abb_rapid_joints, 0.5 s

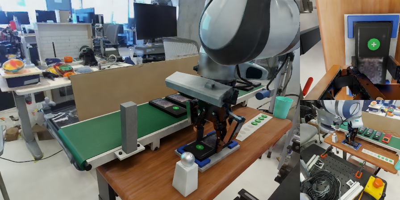R joints 24 27 -14 -135 17 160 83, 494 63 23, 0 0 -100, 100 2 0, 53. Camera 251 422 295, 75 -55 -37, -59 -81 2
MoveAbsJ [23.9,26.9,-14.1,-135.4,17.3,159.9,83.3], vmax, fine, tool0;
g_MoveTo 53.0;

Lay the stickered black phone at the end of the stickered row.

MoveAbsJ [26.9,18.1,-17.8,-137.9,11.5,154.0,82.5], vmax, fine, tool0;
g_MoveTo 35.5;
